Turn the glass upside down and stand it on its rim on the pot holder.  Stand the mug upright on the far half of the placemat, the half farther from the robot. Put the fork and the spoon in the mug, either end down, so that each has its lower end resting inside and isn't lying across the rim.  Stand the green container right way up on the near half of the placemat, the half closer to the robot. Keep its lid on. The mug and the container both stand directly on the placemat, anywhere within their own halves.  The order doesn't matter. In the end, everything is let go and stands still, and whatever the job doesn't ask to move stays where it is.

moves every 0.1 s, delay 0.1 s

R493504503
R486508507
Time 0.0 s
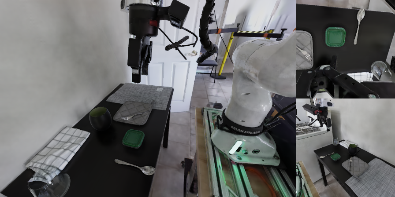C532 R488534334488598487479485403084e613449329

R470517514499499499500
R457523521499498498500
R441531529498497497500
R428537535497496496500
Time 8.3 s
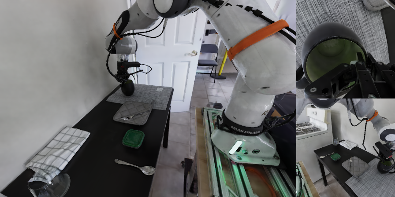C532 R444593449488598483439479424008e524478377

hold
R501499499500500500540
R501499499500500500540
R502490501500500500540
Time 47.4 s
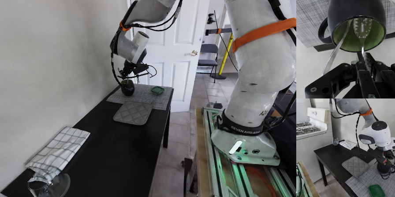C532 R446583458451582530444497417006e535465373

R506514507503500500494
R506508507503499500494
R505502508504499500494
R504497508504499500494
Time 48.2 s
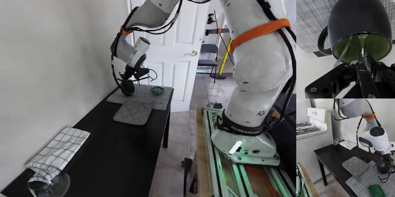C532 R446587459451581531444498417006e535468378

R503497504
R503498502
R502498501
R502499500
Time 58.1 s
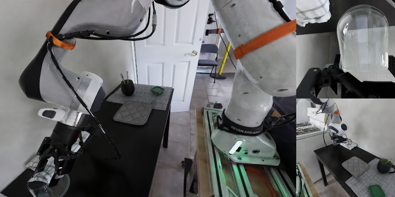C532 R413592293464566435588501452074e518468347

R512469518508500496490
R523476535516500492490
R533484549522499489490
R541492559527499487490
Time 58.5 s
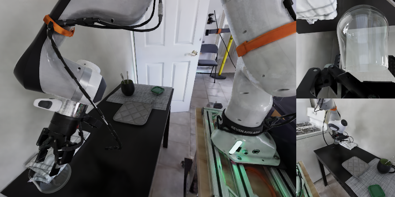C532 R415586302467576443588503453074e523463344

R545497564529500486490
R547500566530500486490
R547501566530500486490
R547501566530500486490
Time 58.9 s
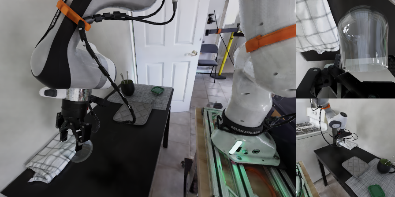C532 R426586322478593469589507456074e532455339

R546502566530500486490
R545502566530500485490
R545502566530499485490
R543504566530499485490
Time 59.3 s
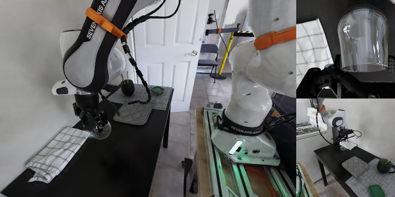C532 R438587343492600499591507459074e537452336

R542505567531499485490
R541507567531500486490
R539509567531500486490
R538512568531499486490
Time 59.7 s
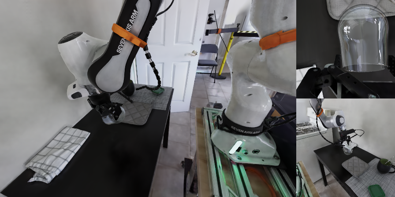C532 R450588362506595529593506463074e537452335

R536516569531499485490
R533521569532499485490
R531524569532499485490
R526528562529499486490
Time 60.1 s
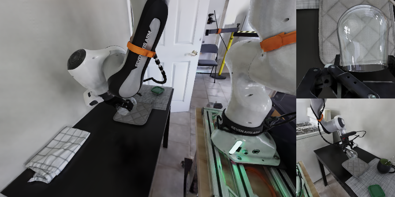C532 R463592382519582555594502465074e533454334

R520531556527499488490
R508533541520498492490
R499534529515498495490
R493528518510498497490
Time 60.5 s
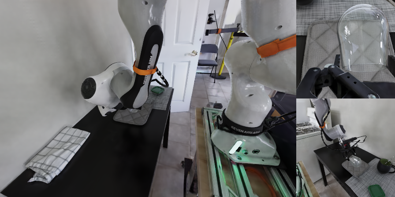C532 R471601394526568568594499465074e524461332

R490522513508498499490
R489514510506498500490
R490510508505498500490
R492510507504498500490
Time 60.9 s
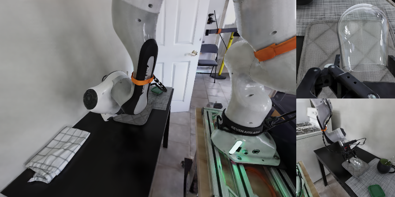C532 R470605395527566570594499465074e520465330

R493510507504498500490
R493509507504498500490
R493509507503498500490
R494509505503499499490
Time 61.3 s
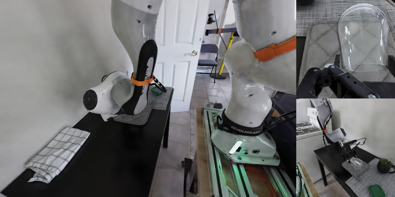C532 R469605396526565572594500466074e519466330

R496508503
R498508502
R500508500
R501508499
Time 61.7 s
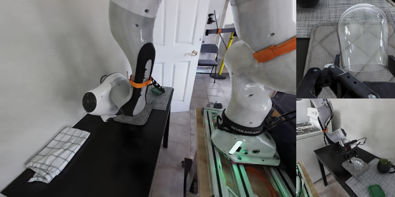C532 R468605397526563573594500466074e518467330

R501508499
R501507499
R501507499
R501507499
R501507499
R501507499
R501507499
R501507499499500500514
R501508499499500500510
